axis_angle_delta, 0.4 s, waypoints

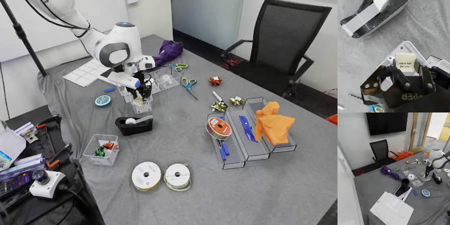R 551 -57 57, -1 2 -100, -40 92 2, 51. Camera 271 -752 633, 39 63 -67, 81 -58 -7

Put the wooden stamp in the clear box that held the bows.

position: 1.2 -0.1 -1.0; rotation: -0.51 -0.72 -0.46 1.1; gripper: 6.6
